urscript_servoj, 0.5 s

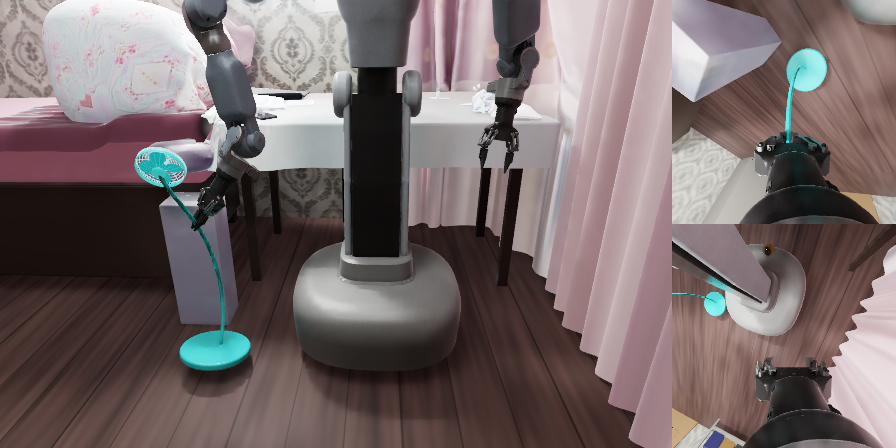R joints -156 76 54 120 -7 -29 -37, -239 -328 -57, -23 16 -96, 28 -94 -22, 71. L joints 124 -48 -5 -80 -22 40 -31, -313 528 -211, -27 55 -79, -67 -70 -26, 13. Camera -1553 -3 353, 91 8 -40, 8 -100 -3
servoj([-2.7178, 1.3333, 0.9377, 2.0873, -0.1225, -0.5100, -0.6511]) # right
rq_move(81) # right
servoj([2.1633, -0.8447, -0.0884, -1.3993, -0.3758, 0.6915, -0.5433]) # left
rq_move(223) # left

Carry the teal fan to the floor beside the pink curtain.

rq_move(82) # right
servoj([2.1613, -0.8281, -0.0686, -1.3987, -0.4072, 0.6964, -0.5659]) # left
rq_move(255) # left
